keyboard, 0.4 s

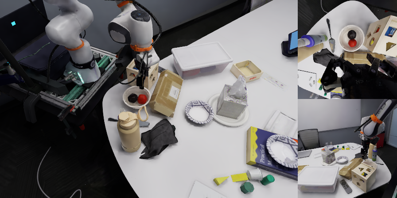R -22 666 627, 2 100 -1, 25 0 97, 87. Camera 834, 0 79 62, 100 0 0

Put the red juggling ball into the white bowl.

-
